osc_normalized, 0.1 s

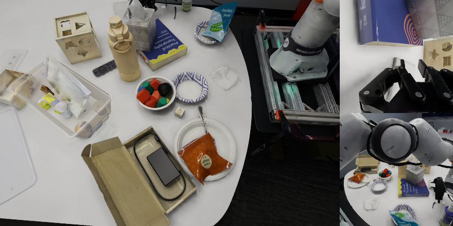R 653 -247 55, 41 72 -56, 52 32 79, 34. Camera 440 581 666, 4 -45 -89, -100 -8 0

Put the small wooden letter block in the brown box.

[0.000, -0.002, 0.002, 0.000, 0.000, 0.000, 0.23]
